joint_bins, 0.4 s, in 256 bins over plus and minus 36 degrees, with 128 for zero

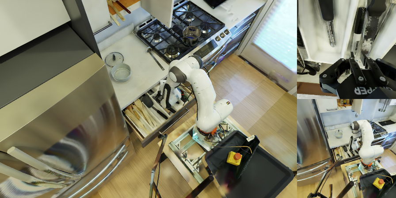R joints -2 49 2 -137 -6 207 -9, 505 16 -112, 34 5 -94, -23 97 -3, 24. Camera -130 579 1431, 38 -27 -89, -60 -80 -1

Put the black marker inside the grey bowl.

144 131 120 129 145 132 126 71
